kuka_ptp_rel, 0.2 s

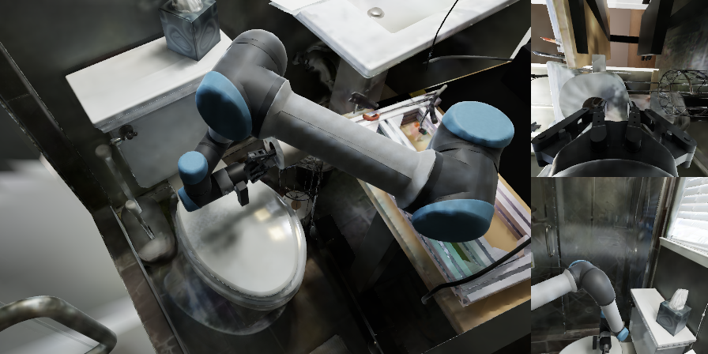R joints -156 -11 79 -67 -145 270, 417 108 211, -20 -98 1, -1 0 -100, 37. Camera -82 593 1162, 41 -37 -84, -67 -74 0

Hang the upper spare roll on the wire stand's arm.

PTP_REL {A1 -0.91, A2 -0.13, A3 1.34, A4 -1.20, A5 -0.91, A6 0.01}
GRIP(0.3)
